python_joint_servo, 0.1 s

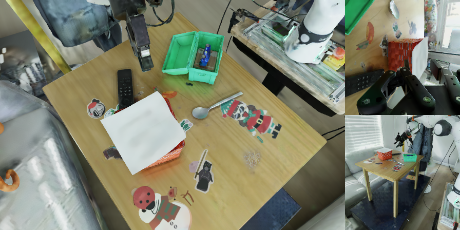R joints -12 32 -20 -76 66 89 -23, 707 -111 137, 29 79 -54, 15 52 84, 44. Camera 873 178 550, -28 -34 -90, -77 64 0
arm.servo_j([-0.218, 0.555, -0.357, -1.327, 1.154, 1.548, -0.393])
arm.gripper.move(0.044)

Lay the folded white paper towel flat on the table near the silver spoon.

arm.servo_j([-0.222, 0.578, -0.352, -1.283, 1.147, 1.508, -0.347])
arm.gripper.move(0.043)
